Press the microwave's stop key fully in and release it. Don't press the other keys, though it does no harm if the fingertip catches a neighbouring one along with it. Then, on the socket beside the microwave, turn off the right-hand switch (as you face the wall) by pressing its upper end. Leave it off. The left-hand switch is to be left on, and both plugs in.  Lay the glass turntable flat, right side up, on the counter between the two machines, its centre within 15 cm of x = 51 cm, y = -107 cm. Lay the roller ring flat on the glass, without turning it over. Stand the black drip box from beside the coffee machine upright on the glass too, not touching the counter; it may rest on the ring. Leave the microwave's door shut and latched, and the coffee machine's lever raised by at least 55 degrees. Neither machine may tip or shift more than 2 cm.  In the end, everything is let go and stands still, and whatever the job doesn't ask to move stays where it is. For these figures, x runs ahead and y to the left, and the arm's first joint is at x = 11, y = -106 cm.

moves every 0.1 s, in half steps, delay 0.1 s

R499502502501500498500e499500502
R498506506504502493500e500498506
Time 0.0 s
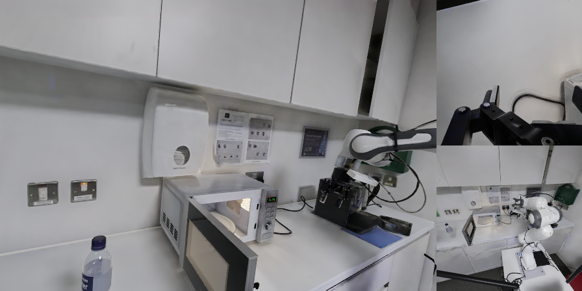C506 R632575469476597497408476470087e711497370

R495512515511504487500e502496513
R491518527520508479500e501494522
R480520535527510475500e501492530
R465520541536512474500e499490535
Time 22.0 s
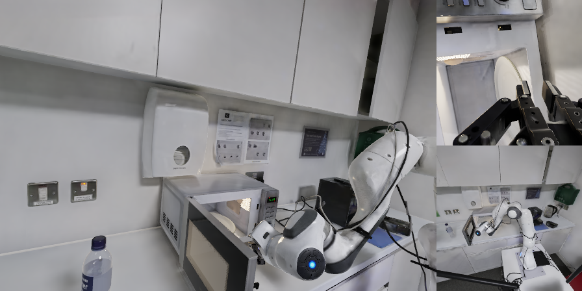C506 R544603439477536590505593464022e652505394

R457508490516488503500
R463506490514488503500
R469504492511490504500
R473500493511490504500
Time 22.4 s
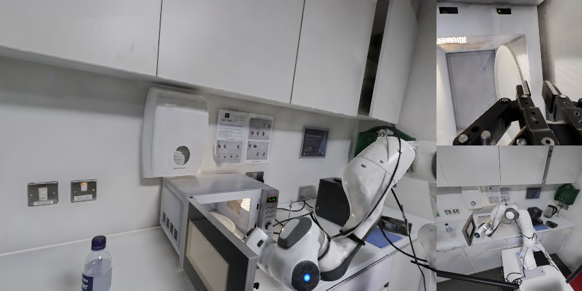C506 R539606438475532591508595469022e647508394

R475500494512490502500
R475498494512488502500
R477498492512488502500
R481496494509490503500
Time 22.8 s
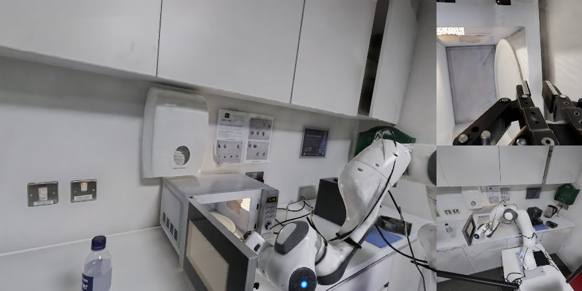C506 R537607437473530591509595471022e645509394

R487494496508492503500
R491490497508492503500
R492490497508492503500
R492490497507492504500
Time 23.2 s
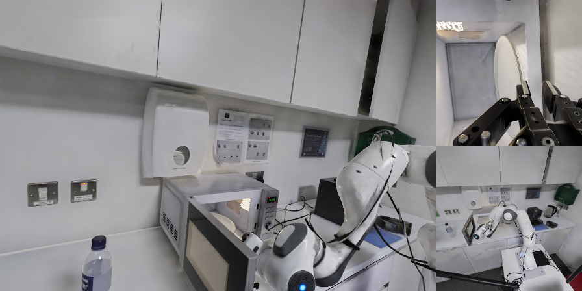C506 R535608437472529592510596472022e644510393

R495490496507492504500
R497492497505494504500
R503496499
R506498500
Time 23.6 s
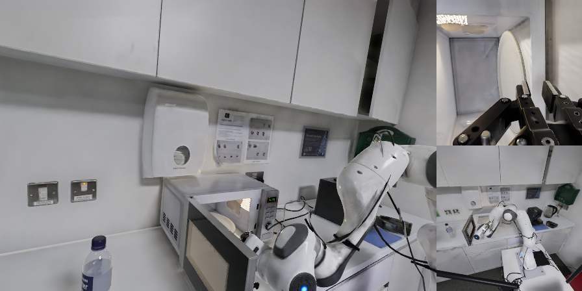C506 R534606437469527591510596475022e644510393

R508500503
R506500502
R504498501
R503496499
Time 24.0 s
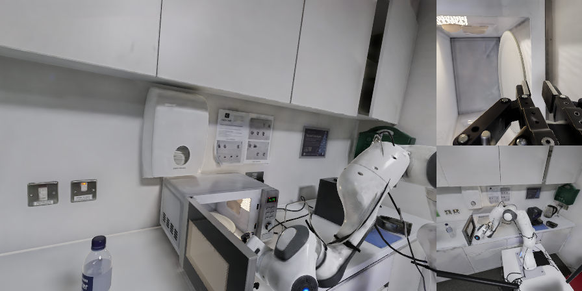C506 R534607437469526591509597476022e644510393

R503496499
R503496499
R503496499
hold
hold
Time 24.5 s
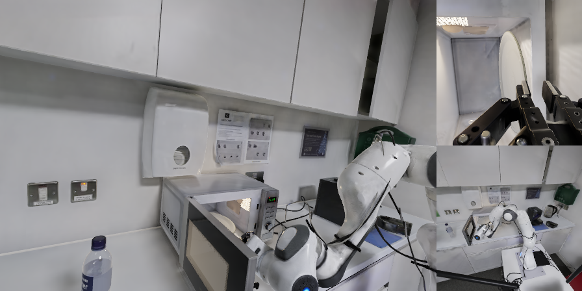C506 R535606437469526591509597476022e644510393

hold
hold
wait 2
R481510506500492500500
R464516513500484500500
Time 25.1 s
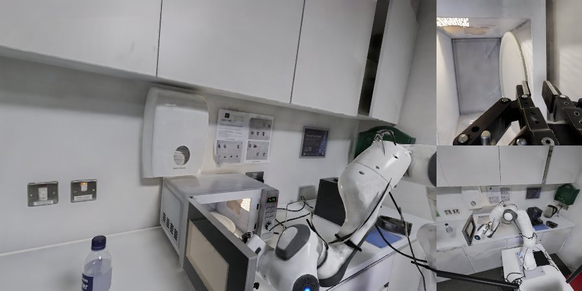C506 R535606437468526591509597476022e644510393

R448524523500478500500
R442530529500476500500
R440536533500476500500
R439538532502478501500
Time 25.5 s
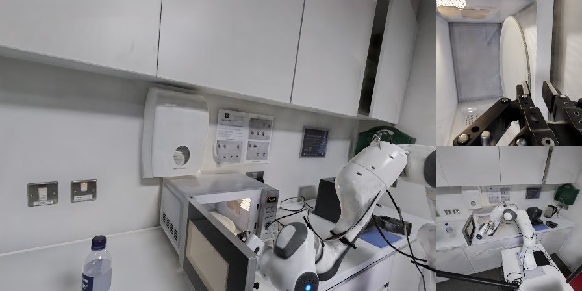C506 R528607439457525587512597478022e643510394

R450530523499486502500
R455524521499490502500
R457520521499494502500
R458516524
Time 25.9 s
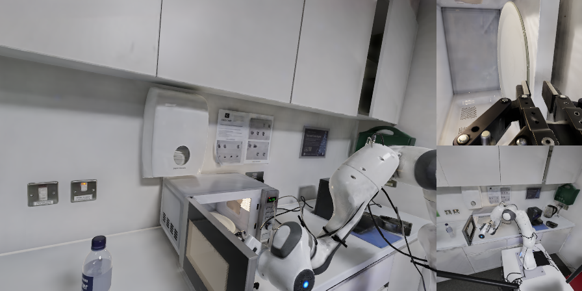C506 R525610442452524584513597479022e642512396

R461516529
R463514530
R463514528
R466514526
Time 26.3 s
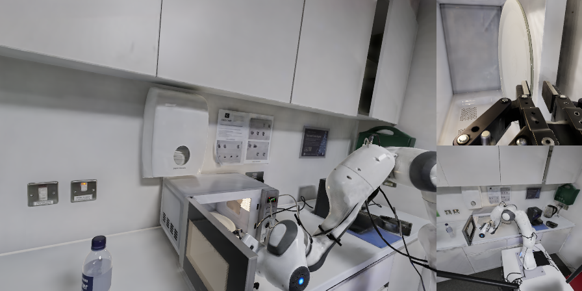C506 R522610445451524584512597480022e641513397

R466512525
R467510523
R469508523
R471510518
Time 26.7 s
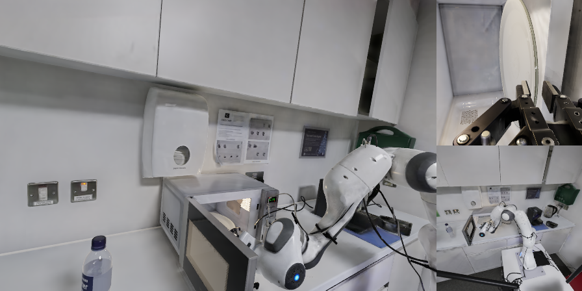C506 R520610448451524584512597479022e640514398

R474510514
R476512509
R478512508
R478514508
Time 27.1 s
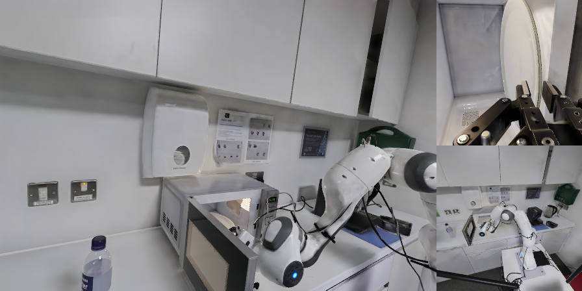C506 R520609449451524584511597479022e639514399

R478514508
R480512508
R485508506
R491504503
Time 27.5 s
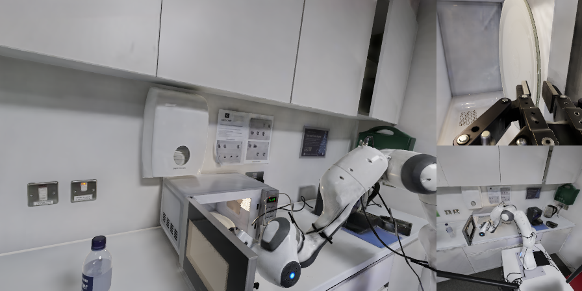C506 R518611449451524584512597479022e638515399

hold
hold
hold
hold
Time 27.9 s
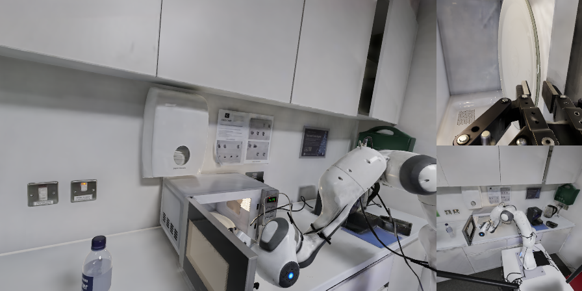C506 R517611449450524583513597479022e638516399

R498494506
R495488509
R494480511
R496472513
R492474523
R491482527
R493486527
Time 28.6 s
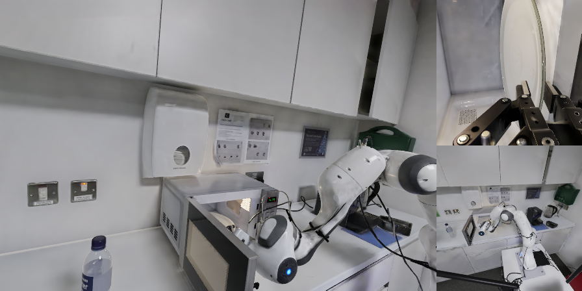C506 R516610450450525583513597479022e638516400

R491486527
R493486527
R492488529
R492490529
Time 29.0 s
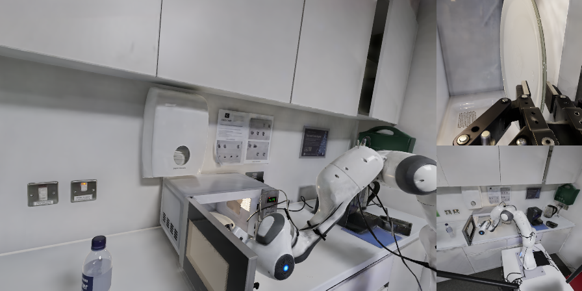C506 R514610453450525583513597478022e637517401

R491490527
R494490517
R497488509
R501488504
